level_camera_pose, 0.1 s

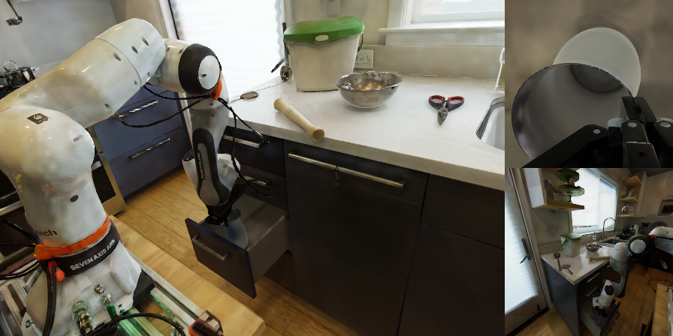R -207 765 905, 14 98 13, -65 19 -74, 4. Camera 374, -7 51 86, 99 13 0
R448691476514598513435519426004

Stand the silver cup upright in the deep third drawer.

R446692474512598513435518426000
